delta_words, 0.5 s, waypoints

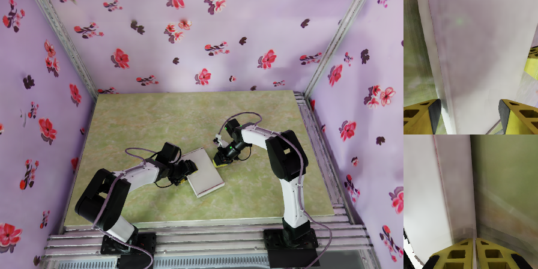R 72 964 469, -60 75 -28, 69 66 30, 0. L -44 939 413, 57 79 21, 71 -61 35, 54. Camera 986, 1 84 55, 100 -1 0

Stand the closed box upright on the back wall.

R left 5 up 4 ccw 1 tipleft 1 L right 16 up 40 away 14 tipaway 1 cw 1 tipleft 3 close 1
